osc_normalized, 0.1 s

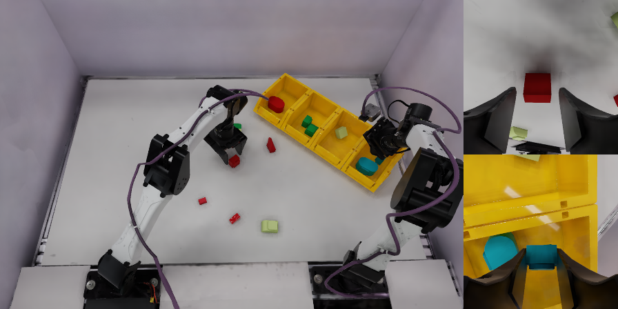R 388 -455 73, 52 18 -83, 62 -75 23, 31. L 386 8 35, -2 0 -100, 64 -77 -1, 52. Camera -149 25 952, 51 -2 -86, -2 -100 1

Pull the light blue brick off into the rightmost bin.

[0.000, 0.005, -0.020, 0.003, 0.009, -0.002, 1.00, 0.052, 0.140, 0.076, -0.011, -0.032, -0.093, -0.28]
